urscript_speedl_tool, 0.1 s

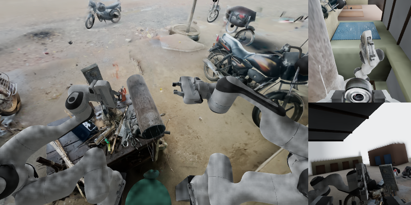R 109 477 474, -100 -9 3, 2 16 99, 52. L -199 547 474, 99 -1 -17, -1 -100 -1, 28. Camera 1072, 0 78 62, 100 0 0

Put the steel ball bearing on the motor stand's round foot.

speedl(in_tool([0.018, 0.008, 0.118, 0.26, 0.21, -0.19]), a=5) # right
rq_move(85) # right
speedl(in_tool([0.038, 0.183, 0.199, -0.50, 0.10, 0.05]), a=5) # left
rq_move(180) # left
